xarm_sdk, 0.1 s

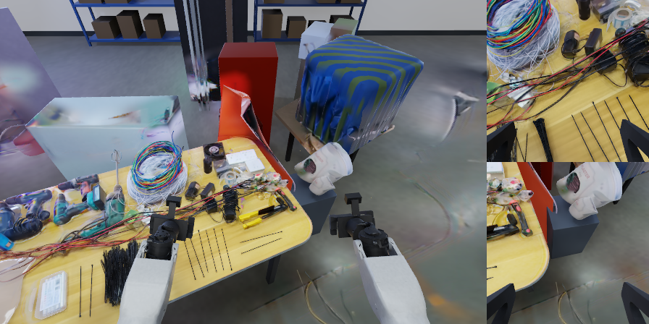R 601 -291 290, 79 -7 -61, 2 -99 13, 89. L 599 290 279, 78 8 -62, -3 -99 -16, 89. Base. Camera 156 60 1009, 70 0 -71, 0 -100 0
right.set_servo_cartesian([601.5, -291.4, 290.4, 167.7, -51.0, 10.9])
right.set_gripper_position(844)
left.set_servo_cartesian([598.9, 290.4, 279.2, -165.1, -50.3, -13.5])
left.set_gripper_position(844)
base.move(0.0, 0.0, 0.0)

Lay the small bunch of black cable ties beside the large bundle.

right.set_servo_cartesian([601.7, -291.4, 290.4, 167.6, -51.0, 10.8])
left.set_servo_cartesian([598.9, 290.6, 279.0, -165.1, -50.3, -13.5])
base.move(9.5, -0.3, -0.4)
